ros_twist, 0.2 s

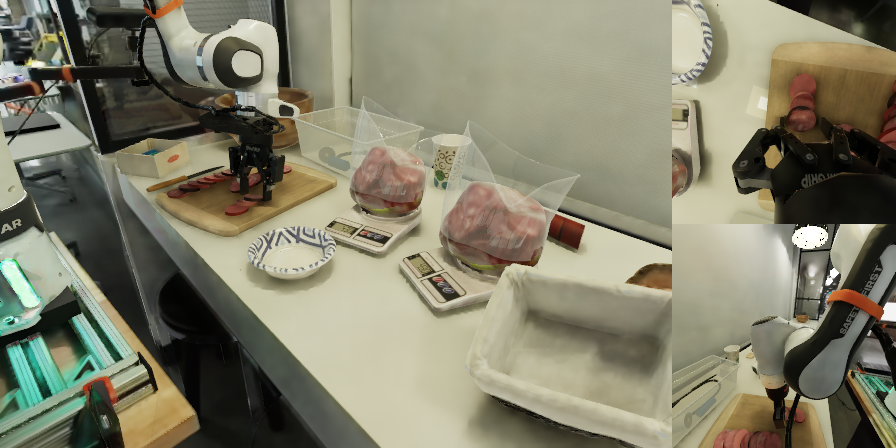R 455 100 33, -18 -5 -98, -23 97 -1, 66. Camera 1 -667 416, 59 66 -47, 73 -68 -3

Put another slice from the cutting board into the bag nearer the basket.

twist: {linear: {x: 0.000, y: 0.001, z: 0.008}, angular: {x: 0.03, y: 0.03, z: 0.00}}
gripper: {position: 0.025}
